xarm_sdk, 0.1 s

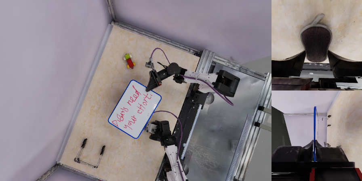R 354 -164 242, 68 73 -1, -1 0 -100, 6. L 150 71 20, 26 3 -97, 0 -100 -3, 82. Camera 404 -98 1126, 1 -4 -100, -94 -35 0
right.set_servo_cartesian([353.5, -164.1, 241.6, -90.5, 0.7, -42.8])
right.set_gripper_position(54)
left.set_servo_cartesian([149.9, 70.8, 20.0, -178.4, -14.9, -0.3])
left.set_gripper_position(792)

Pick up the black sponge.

right.set_gripper_position(0)
left.set_servo_cartesian([152.3, 92.5, 75.3, -188.8, -16.3, 3.5])
left.set_gripper_position(739)
